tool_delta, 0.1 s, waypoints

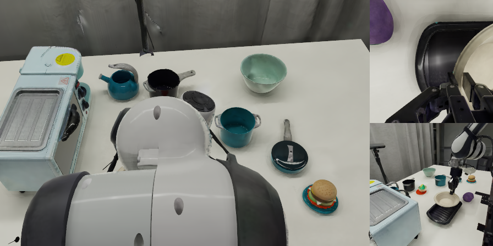R -60 838 474, -24 97 0, -97 -24 -1, 15. Camera 938, -1 77 63, 100 1 0

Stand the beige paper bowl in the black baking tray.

R500504500500501501485
